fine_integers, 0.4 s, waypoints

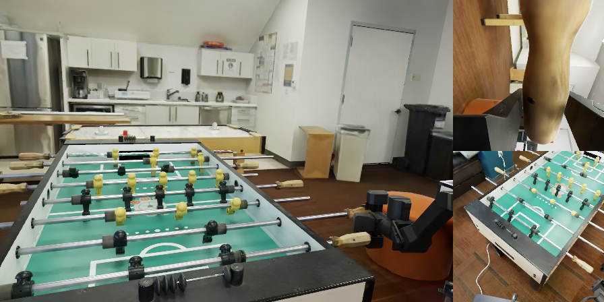R 461 -503 74, 68 -72 -9, 8 -5 100, 33. Camera 237 582 489, 59 -77 -22, -78 -62 6
46116,-50331,7363,15674,6432,5540,3300

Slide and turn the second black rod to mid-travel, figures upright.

46153,-50350,7353,18948,8749,3496,2623
